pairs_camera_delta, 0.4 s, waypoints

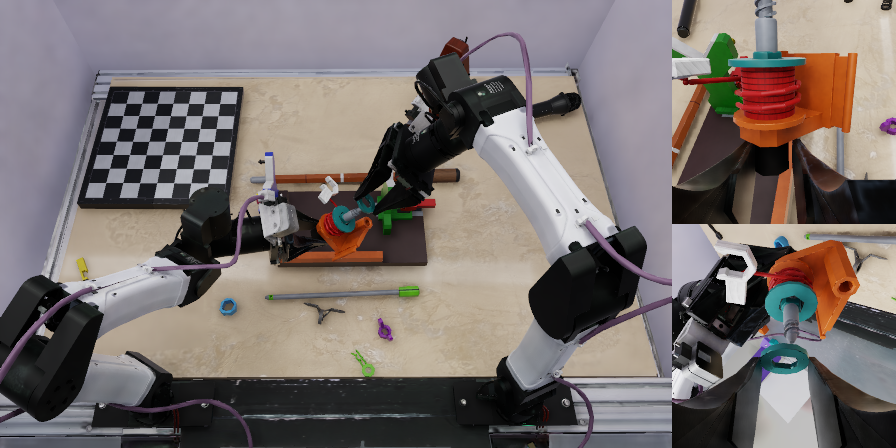R 53 -39 821, -64 37 67, 73 56 38, 35. L -28 13 902, 97 -14 21, 20 93 -31, 25. Camera 957, -1 -48 -88

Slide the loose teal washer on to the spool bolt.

R: position x=-1 y=+5 z=+4 rotation rx=-0.1 ry=+0.4 rz=+0.3 grip=-13 | L: position x=+0 y=+0 z=+0 grip=-12
